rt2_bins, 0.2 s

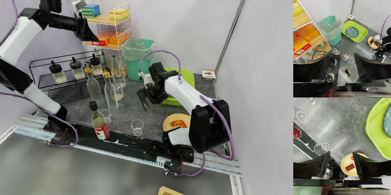R 169 -163 135, 34 41 -84, 77 -64 0, 83. L 311 170 412, 64 -69 -33, -73 -68 1, 83. Camera -359 -259 682, 72 17 -68, 23 -97 0

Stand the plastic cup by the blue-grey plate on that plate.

0 97 131 122 130 126 145 0 128 128 128 128 128 128 0
